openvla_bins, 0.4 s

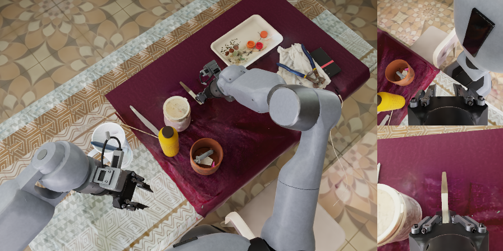R 37 -111 1248, -35 9 93, 74 -58 34, 14. L -107 195 826, 46 41 79, -24 91 -33, 39. Camera 1158, 0 -37 -93

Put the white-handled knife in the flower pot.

146 119 76 123 127 98 0 128 128 128 128 128 128 108
